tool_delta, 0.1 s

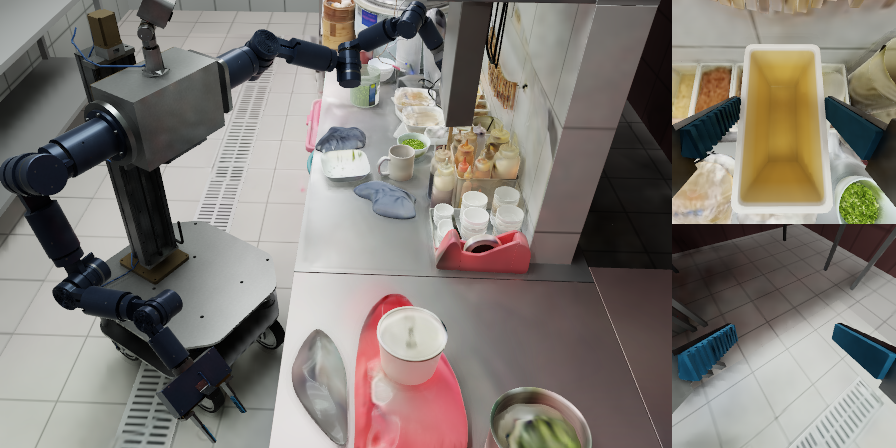R -255 1252 791, 60 66 -46, -60 -2 -80, 92. L 420 929 1851, 56 83 -2, -4 0 -100, 72. Base. Head 41 31. Camera 1108, 0 64 77, 100 0 0

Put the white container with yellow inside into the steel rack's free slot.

R500500500500500500500 L514505523500500500490 B500500500 E500500
